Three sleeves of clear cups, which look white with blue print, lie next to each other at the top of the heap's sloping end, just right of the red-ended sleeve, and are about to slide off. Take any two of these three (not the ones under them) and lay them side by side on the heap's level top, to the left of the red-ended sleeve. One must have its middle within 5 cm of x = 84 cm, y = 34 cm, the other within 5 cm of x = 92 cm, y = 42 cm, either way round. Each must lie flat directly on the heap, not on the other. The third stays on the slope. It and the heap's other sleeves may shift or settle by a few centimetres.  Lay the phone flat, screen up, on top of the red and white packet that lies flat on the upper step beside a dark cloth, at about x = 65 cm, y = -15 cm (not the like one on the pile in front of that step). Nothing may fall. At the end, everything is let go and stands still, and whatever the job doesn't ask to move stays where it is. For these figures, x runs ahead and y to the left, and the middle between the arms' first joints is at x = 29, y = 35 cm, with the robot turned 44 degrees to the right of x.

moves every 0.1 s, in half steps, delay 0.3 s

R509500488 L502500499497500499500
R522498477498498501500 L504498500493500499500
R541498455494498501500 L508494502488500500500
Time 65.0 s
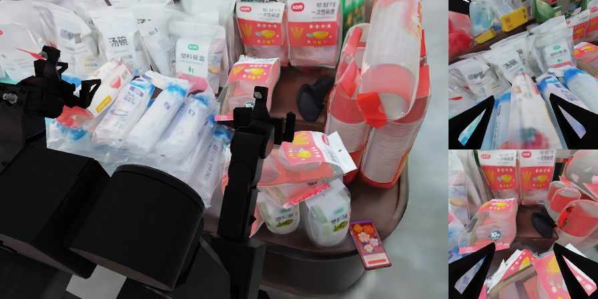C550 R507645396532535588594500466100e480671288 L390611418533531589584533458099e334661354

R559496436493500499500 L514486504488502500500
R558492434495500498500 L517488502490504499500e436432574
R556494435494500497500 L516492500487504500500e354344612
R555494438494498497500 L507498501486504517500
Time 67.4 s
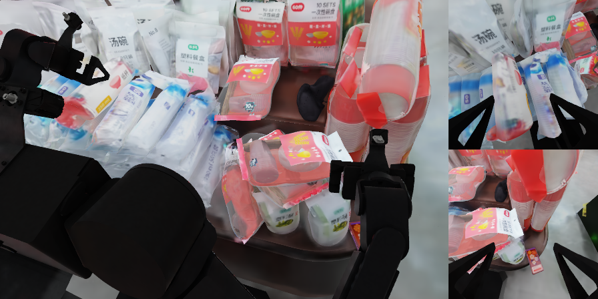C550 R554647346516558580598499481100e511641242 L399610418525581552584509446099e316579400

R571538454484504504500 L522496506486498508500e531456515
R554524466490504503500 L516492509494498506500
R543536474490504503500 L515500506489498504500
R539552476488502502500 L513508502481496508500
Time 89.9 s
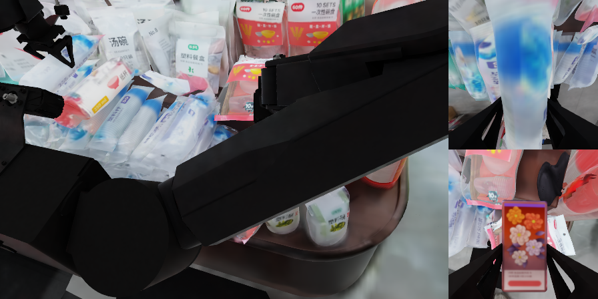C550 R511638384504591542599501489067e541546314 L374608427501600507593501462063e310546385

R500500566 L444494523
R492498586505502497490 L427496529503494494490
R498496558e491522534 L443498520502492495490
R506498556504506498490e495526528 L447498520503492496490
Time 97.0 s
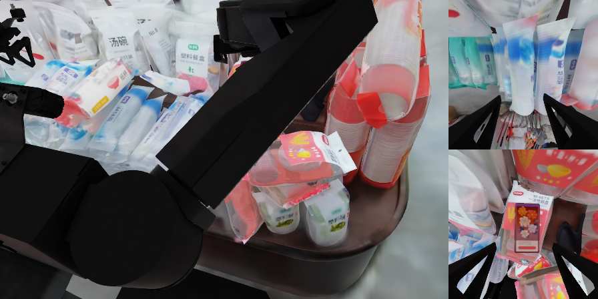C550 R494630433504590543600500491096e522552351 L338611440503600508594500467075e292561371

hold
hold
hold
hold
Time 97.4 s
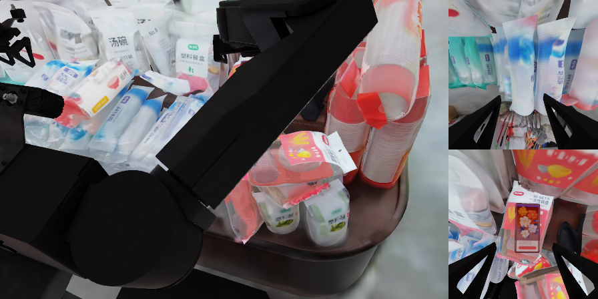C550 R494630433504590543600500492096e522552351 L338611440503600508594500467075e292561371

hold
hold
hold
hold
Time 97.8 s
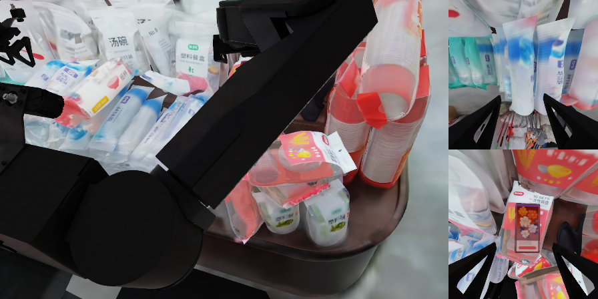C550 R494630433504590543600500492096e522552351 L338611440503600508594500467075e292561371

hold
hold
hold
hold
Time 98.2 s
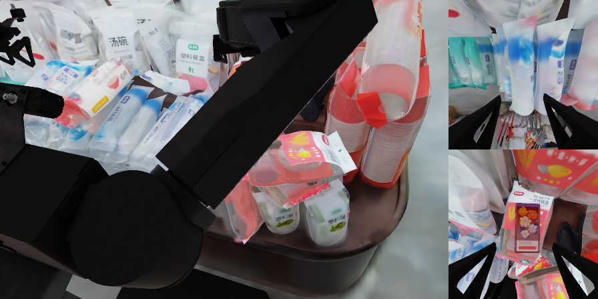C550 R494630433504590543600500492096e522552351 L338611440503600508594500467075e292561371

done
